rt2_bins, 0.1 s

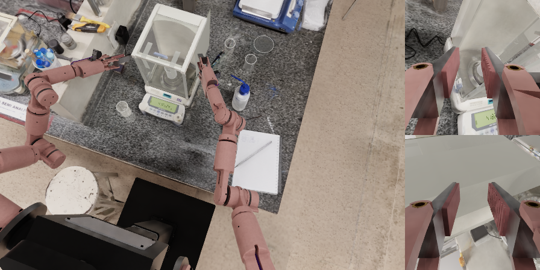R 729 -13 234, 76 50 -42, -44 -8 -89, 30. L 617 268 277, 74 -45 -50, -26 -87 41, 23. Camera 169 -216 1220, 26 9 -96, 32 -95 0

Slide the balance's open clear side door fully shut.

0 123 128 128 128 128 128 160 128 128 128 128 128 128 181
